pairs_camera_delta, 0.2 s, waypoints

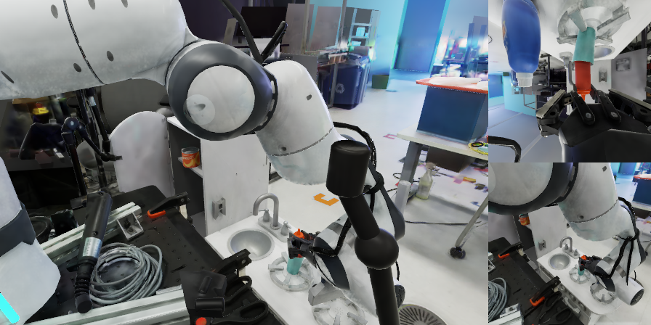R 154 212 822, -30 -9 95, -95 13 -28, 33. Camera 677, 0 -91 -42

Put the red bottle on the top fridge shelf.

position x=-9 y=-33 z=-20 rotation rx=-0.7 ry=-0.8 rz=-0.4 grip=-33
